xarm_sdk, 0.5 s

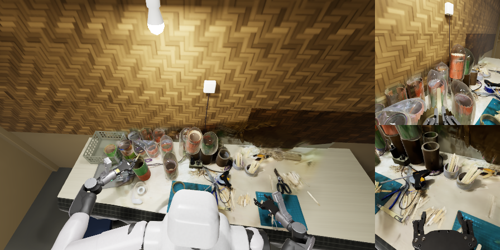R 253 -419 173, 74 33 -59, 38 -92 -4, 70. L 410 393 297, 73 -66 -18, -68 -74 -3, 8. Camera -62 32 1240, 64 3 -77, 5 -100 0
right.set_servo_cartesian([253.2, -418.9, 172.9, -176.4, -53.9, 19.4])
right.set_gripper_position(850)
left.set_servo_cartesian([410.4, 392.5, 296.9, -171.7, -79.6, -50.8])
left.set_gripper_position(94)

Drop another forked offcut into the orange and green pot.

left.set_servo_cartesian([407.4, 404.5, 294.2, -179.9, -80.3, -40.2])
left.set_gripper_position(0)
